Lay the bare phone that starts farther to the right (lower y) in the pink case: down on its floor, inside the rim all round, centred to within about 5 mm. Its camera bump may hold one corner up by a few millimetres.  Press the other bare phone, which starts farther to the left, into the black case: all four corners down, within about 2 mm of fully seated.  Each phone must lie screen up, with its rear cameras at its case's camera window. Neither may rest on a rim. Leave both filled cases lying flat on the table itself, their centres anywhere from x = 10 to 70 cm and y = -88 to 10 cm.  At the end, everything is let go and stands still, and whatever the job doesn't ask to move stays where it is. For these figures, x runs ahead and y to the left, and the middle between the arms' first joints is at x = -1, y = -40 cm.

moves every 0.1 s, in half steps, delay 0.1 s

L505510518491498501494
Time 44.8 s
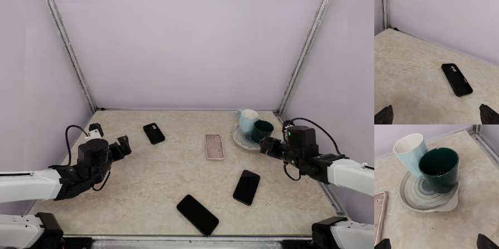C540 R583633376502553585596524483091 L430629372496529596593467514091

L512522537482496502494
L520532561471492502487
L526528578467490497491
L522516564473490496494
L519524564471490495490
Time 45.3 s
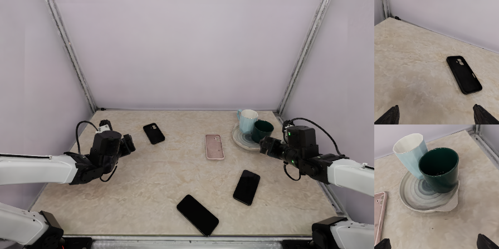C540 R583633376502553585596524483091 L434635381491544589594474522077

L518534562466490498490
L515528557470490498494
L515532561468490499491
L514536560466490498491
L513528554470490498493
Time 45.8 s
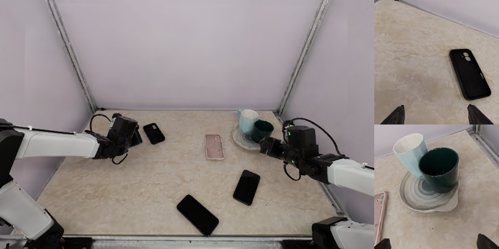C540 R583633376502553585596524483091 L437640391487559580593479530063

L513532558468488499490
L514536555464488499491
L511528550469488500494
L508534554465488501490
L506536546463488502490
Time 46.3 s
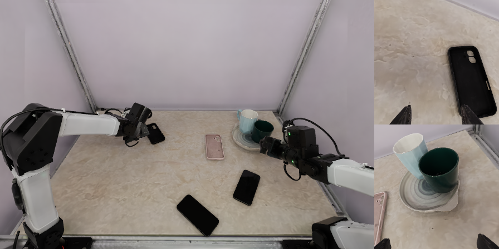C540 R583633376502553585596524483091 L442647404482574565591487539048

L506530546468488502494
L503530538471488502491
L496528524471490502491
L499522524473490503494
L495518522478492502500
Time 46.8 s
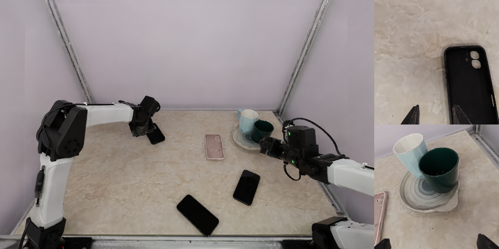C540 R583633376502553585596524483091 L446652414479583551589495544033

L492516514481492503500
L490510506485492502500
L491506508487492501500
L492504510488492500500
L494504513488492500500
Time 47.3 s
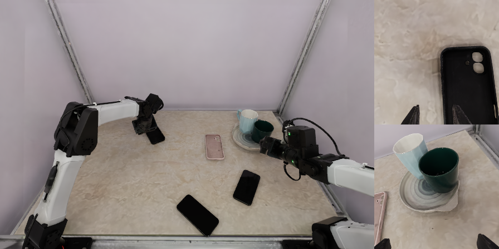C540 R583633376502553585596524483091 L447655417478587543589500546033

L491506513489492502500
L491506508491494501500
L488504503494494502500
L487500499496494500500
L489494502498494501500
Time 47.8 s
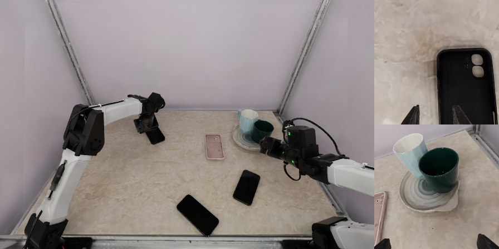C540 R583633376502553585596524483091 L447656418476589539588503547033

L490492504
L490494506
L490496504
L492498503
L496500500
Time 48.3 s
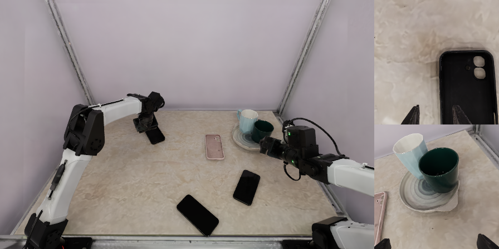C540 R583633376502553585596524483091 L446656418476589538587503549033

hold
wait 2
L507512500
L515526498500498500500
L515540498
L515550498
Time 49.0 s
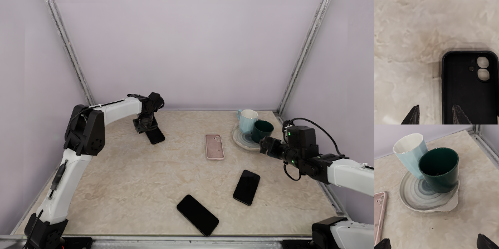C540 R583633376502553585596524483091 L446657418475590537586503550033

L502540496
L492534491
L468524475
L448502467506500498500
L427502452
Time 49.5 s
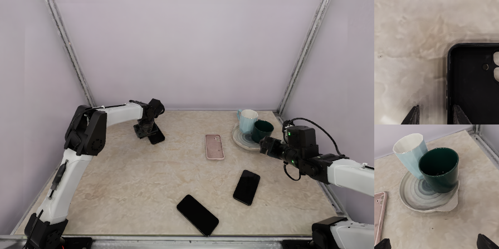C540 R583633376502553585596524483091 L445664416476589539586501551033

L409502446
L421502458
L423500457498504504500
L423502454497506502500
L436500455497508502500
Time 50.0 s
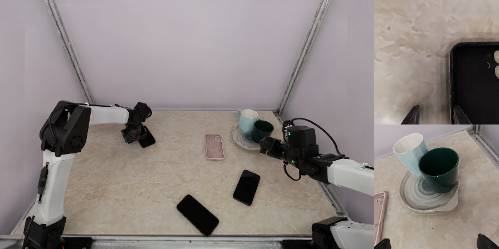C540 R583633376502553585596524483091 L432664409475589539585500553033

L425500453495506503500
L424500451497506502500
L439500456497508502500
L429496452497506502500
L428496451497506502500
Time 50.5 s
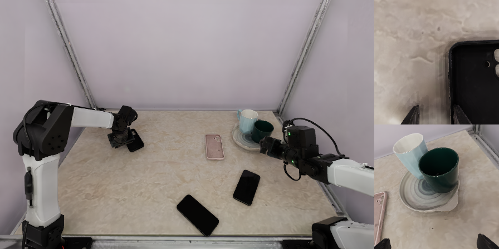C540 R583633376502553585596524483091 L418664401474589538584502553034

L445494459498508501500
L457472466498508501500
L476452477500508500500
L511434472500508496500
L535422461497506492500
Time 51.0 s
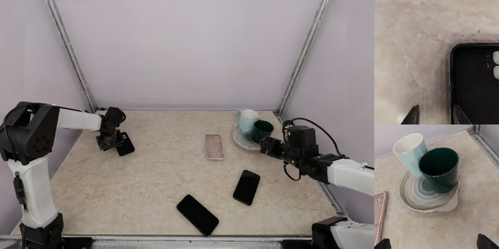C540 R583633376502553585596524483091 L409662397473589536584503554034

L561436447494506490500
L581452441492504488500
L593466434491502486500
L568476447494500487500
L562474449494496487500
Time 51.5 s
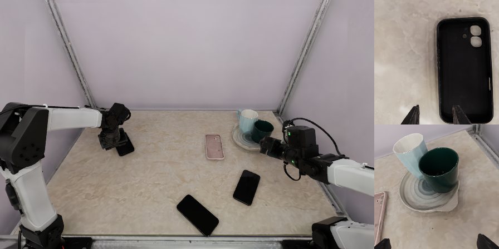C540 R583633376502553585596524483091 L419654388476592532586504552034

L564468448496494486500
L578466441496496483500
L572468449498498485500
L570470446496496483500
L567472445495494484500
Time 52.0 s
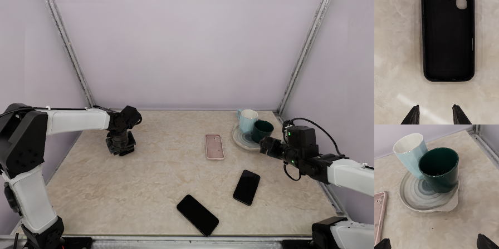C540 R583633376502553585596524483091 L430652379480594528585502553034

L579472438494496483500
L568474447496498486500
L567476445495496484507
L565480442493494485507
L577480435492494484505
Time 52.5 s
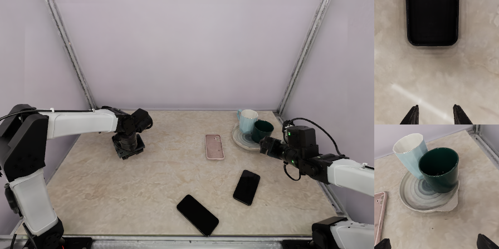C540 R583633376502553585596524483091 L443650371485596524583499556039

L566484444493496485500
R491506494494502502500 L565488442491496486511
R484514486488504503500 L563494439490494488511
R478518481482506505500 L573496432489496486507
R481512486485506502500 L564500440488498489500
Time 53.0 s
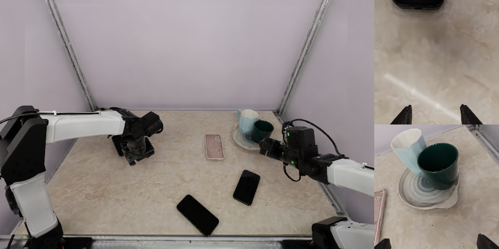C540 R581636374502557582595524481091 L456647362492597522582494557050

R479508485483510504500 L563504439486496490510
R477508482480512506500 L563504439486494490510
R468512475475514506500 L574504430486496490507
R477508479480512506500 L562504437487498491500
R479514475479514504500 L560504438486496490511
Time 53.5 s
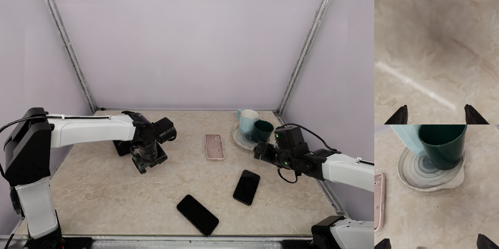C540 R576640370501567574594524477091 L468647354497598518581492558059

R480516472476516503500 L560504438485494491511
R472518471472516504500 L569502430485494491507
R477510479479514504500 L559502436487498491500
R481514477479514504500 L558504435486498492521
R480516472476514503500 L558504435486496492521
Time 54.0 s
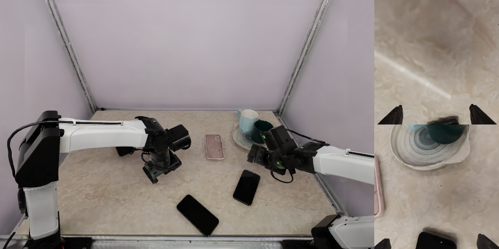C540 R570644365502578563592523469091 L480648345502599514579490560073

R471520469473514503500 L571504429485496491514
R474512474479512504500 L558504435486498492500
R473514472477512505500 L556504431486498492500
R471516469475512506500 L555504434486496492500
R462520467471512507500 L568506428486496492500
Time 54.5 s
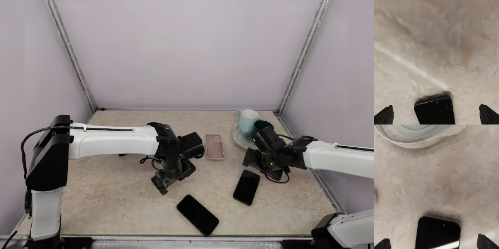C540 R565649360504587549589519459091 L492648336508599509577488563090

R467514471475508506500 L555506437487498494500
R471514469475508506500 L549514436487500499500
R473512469477508505500 L541516441488498503500
R470514472477508505500 L543518444490500504500
R473512472479508504500 L539518442492500505500
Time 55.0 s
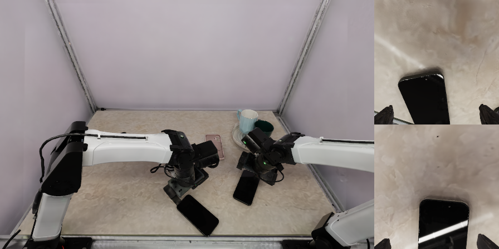C540 R560653356503593538587517453091 L503649328510599506576488564090

R478508476482506505500 L526516448492502505500
R484502482487504501500 L515508460492500505500
R486500485489504502500 L510506467493500504500
R487500487491502501500 L507506467493502504500
R487500487491502501500 L509508466493502504500
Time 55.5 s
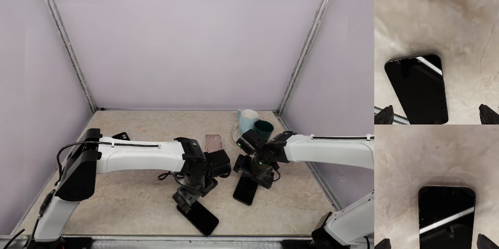C540 R557655353501596529585515449091 L509652324509599505576490565090

R486500490491502501500 L508510464494504506500
R486500490490502499500 L509510466494504506500
R486498490490502499500 L507510467494504506500
R489498490493502500500 L504508469494502506500
R492496491 L500504474493502504500
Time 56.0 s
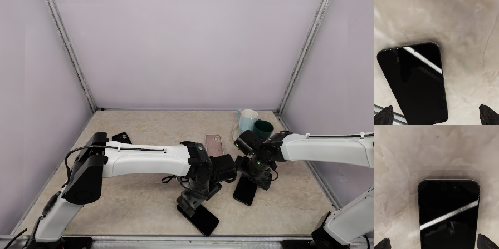C540 R555657352501597525584513447091 L512653321508600504576491565090

R495496492 L495502477493502504500
R496494493 L493502478495504503500
R496494493 L494502480495504503500
R497496495 L494502480495504503500
R499498498 L494502480495504503500
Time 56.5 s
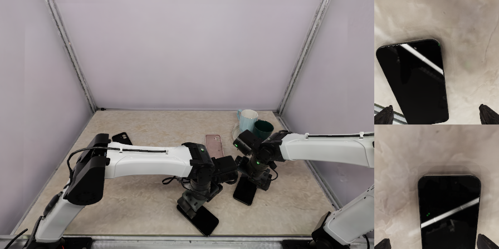C540 R555656351500597524584513447091 L512654320507600503576492565090

L495502484
L496500490
L498500497
hold
hold
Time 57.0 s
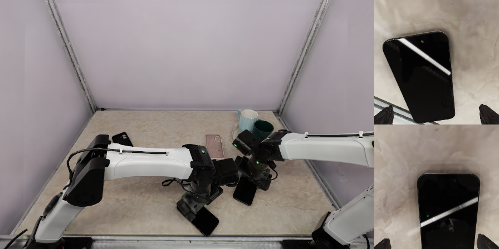C540 R555656350501597523584512447091 L512654318506600501577495564090

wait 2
R507510496495500496500 L500506496495498496500
R512520490489500490500 L497514488491498494500
R515532486485500488500 L495524489492498495500
R516536485485500488500 L497526492493498497500
R515532486486500490500 L506518501498496497500
R512526490490500492500 L507522503499496498500
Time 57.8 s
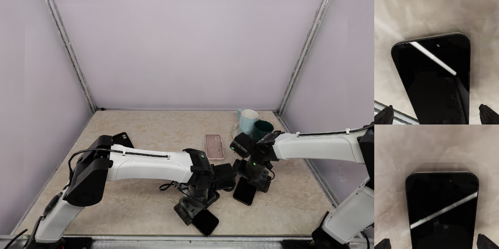C540 R556661349507598517584504446091 L509658316504600497577499564090

R512524490490500492500 L502530503499496503500
R511520491491500494500 L497540502499496506500
R511520491491500494500 L497544502497498507500
R511520491491500494500 L497540502499498506500
R512522490491500494500 L497538502499498506500
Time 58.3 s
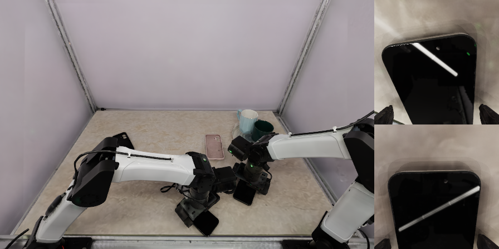C540 R557664348510599513584499446091 L509662315501600496577502564090

R514526489490500492500 L497536502499498506500
R515526486491500494500 L495536503499498506500
R516528485490500492500 L494540502499498506500
R516528485491500494468 L494542502497498507500
R515528486491500494468 L492544503498498508500
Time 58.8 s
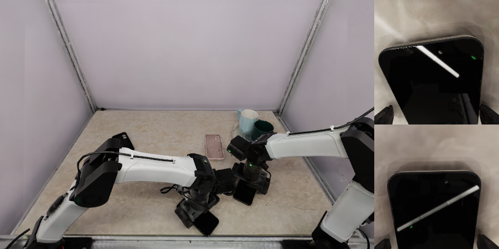C540 R557665348510599512584497446086 L509664315500600496577503564090

R516518488495500496479 L492544503498498508470
R516512488498502497489 L492544503498498508470
R510492494504502502489 L491530501499498506479
R506472498510500508489 L490514499498498504486
R499454510509496506490 L496490500499498498486
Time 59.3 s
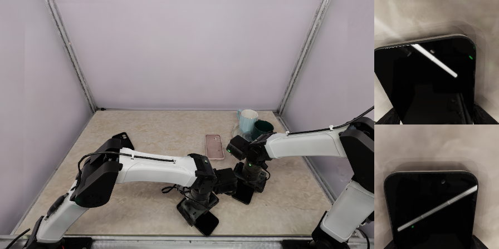C540 R556664348510599512584498446072 L510664316501600497577501564074

R491438523509492506490 L501468502500498493486
R476434544506484501490 L490452511500498493490
R464432563504476500490 L479436523500500493490
R458454572504468495490 L465426534500502493490
R461482572499466491490 L455420545500502493490
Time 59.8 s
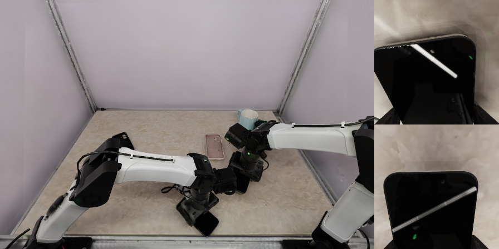C540 R548652358504598519588506453072 L509661316501600496577502564074

R467502568498464489490 L449424554501504494490
R467506571498464489490 L440442559502506496490
R465502575502464492490 L432460560501508497490
R458498579503462493490 L425472562501510497490
R473496558504472495490 L448474549501508494490
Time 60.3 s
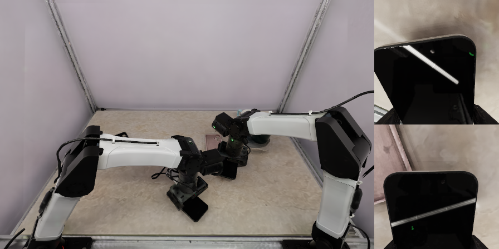C540 R539654371505598519596501471072 L497655326500600495578504563074

R474498557504472495490 L456474554504510491490
R474498559501470494490 L458474557504510491490
R463498576504468495490 L446476565504512491490
R467498571504470495490 L438476577505510490490
R480498551502474496490 L436476578505512490490
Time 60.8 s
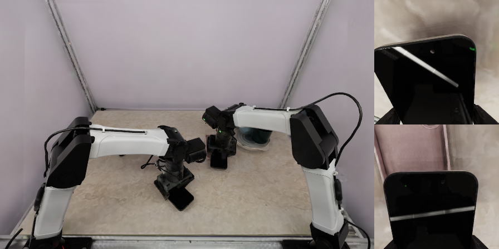C540 R532655382504598521599499485072 L488655334498600493579506561074

R489496535501478494490 L438478575505512490490
R496492524501484497490 L442478573505514490490
R502492518501490497490 L439480572505514490490
R508492509502494499490 L439480572506514491490
R509492506 L437480573508514490490
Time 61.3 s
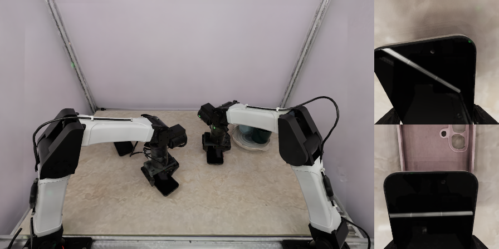C540 R528656387504598521600497495072 L473655348498600491582506558074

R508492509 L437480573508514490490
R507492507 L436482571506516491490
R507492507 L436482574506516491490
R503492505 L436482574507516493490
R500492504 L436482571507514493490
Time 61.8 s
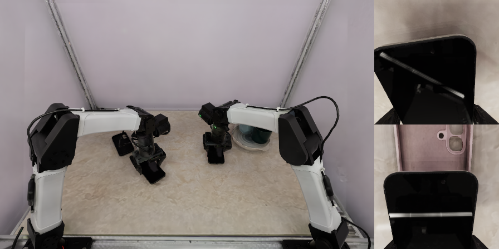C540 R529656388504598521600497496072 L461655359499600491584506554074

R498492501 L436482574507514493490
R498492501 L437484576508514495490
R498494501 L439484579508514495490
R498494501 L437488580507516496490
R498494501 L433494578503516498490
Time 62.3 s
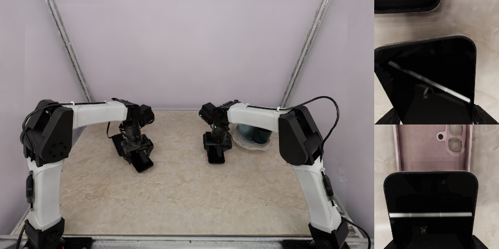C540 R529656388504598521600497496072 L447653373501600493587502550074

R500494500 L430496573502516499490
R500494500 L433496566503514501490
R500494500 L442494558503514501490
R500494500 L453492549503512501490
L460492542503510501490
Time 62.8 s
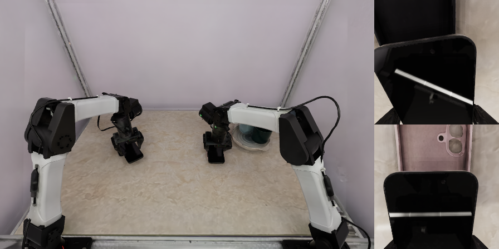C540 R529656388503597522600497496072 L436654384501600492589502546074

L463492535503508501490
L471492528503506501490
L474490526503506501490
L476490525
L476490525
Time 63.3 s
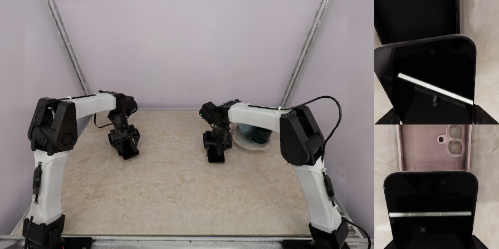C540 R529655388503597522600498496072 L431654388501600492591503542074

L476492525
L476492525
L477492524
L481492519
L485490517
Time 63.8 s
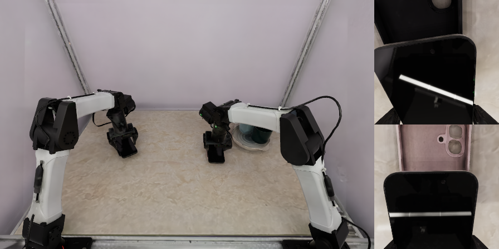C540 R529655388503597522600498496072 L429655391501600491591503541074

L487490513
L488490515
L488492515
L488492515
L490492514
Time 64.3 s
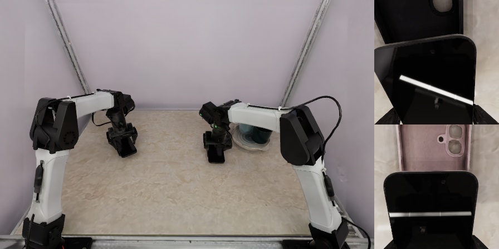C540 R529655388503597522600498496072 L428654391501600492591502541074

L492494510
L498498504
hold
hold
hold
R501504513 L493502511
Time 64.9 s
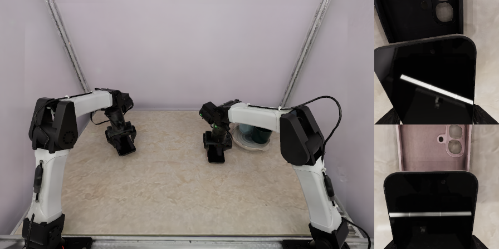C540 R529655388503597522600498496072 L427653392501600493591502541074

R501506528 L485506521503502501490
R501508547 L478508536
R501512561498500501490 L470510543506500501490
R502522551 L474508538
R505532535491496496490 L478506528
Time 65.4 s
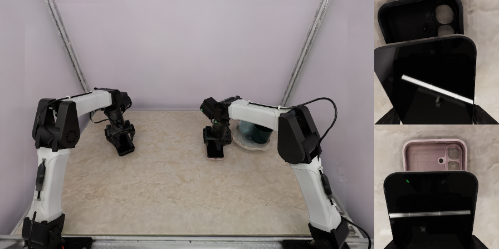C540 R529653395502597526600500494072 L424655397501600494591502541074

R501532521489494498490 L486504523
R498528520490494499490 L491504523
R495524515493494500490 L491504515
R494528509493496500490 L492506510
R496534505493496500490 L493508504
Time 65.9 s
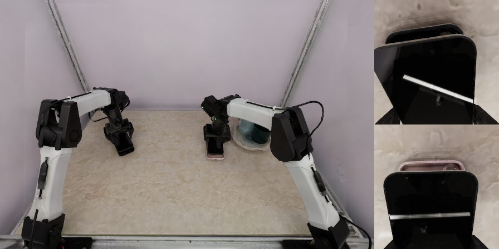C540 R530655401502597525600499494072 L422656401501600496591501541074

R496534505493496500490 L497508502
R495534503493496500490 L497510502
R495532503493496500490 L497512502
R492530503494496502490 L497512502
R492526503494496502490 L498514501
